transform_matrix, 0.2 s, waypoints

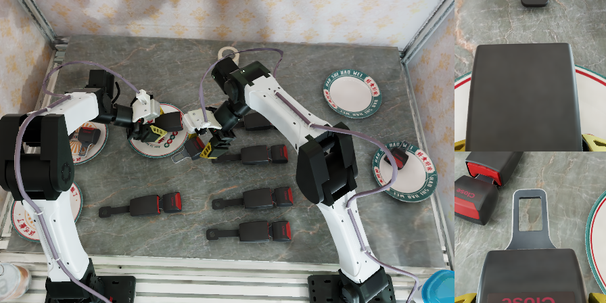R 337 60 105, -40 65 -65, 86 50 -3, 53. L 431 168 43, 10 -83 -55, -99 -12 0, 49. Camera 3 8 839, 40 -2 -92, -1 -100 2
right matrix: -0.303 0.865 -0.400 0.337 0.573 0.501 0.648 0.060 0.761 -0.033 -0.648 0.105; gripper: 0.053
left matrix: 0.063 -0.993 0.099 0.431 -0.542 -0.118 -0.832 0.168 0.838 -0.001 -0.545 0.043; gripper: 0.049

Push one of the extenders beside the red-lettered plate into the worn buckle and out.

right matrix: -0.308 0.866 -0.395 0.339 0.572 0.500 0.651 0.059 0.761 -0.026 -0.649 0.106; gripper: 0.012
left matrix: 0.062 -0.993 0.103 0.431 -0.548 -0.120 -0.828 0.169 0.834 -0.005 -0.551 0.041; gripper: 0.006
